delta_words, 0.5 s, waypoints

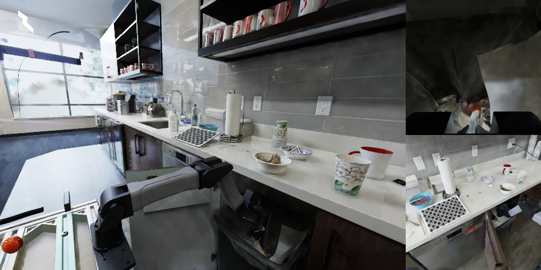R 290 617 690, 68 60 42, 53 0 -85, 10. Camera 290, 0 22 98, 100 -2 0

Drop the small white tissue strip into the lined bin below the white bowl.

R right 1 up 3 tipright 1 close 10
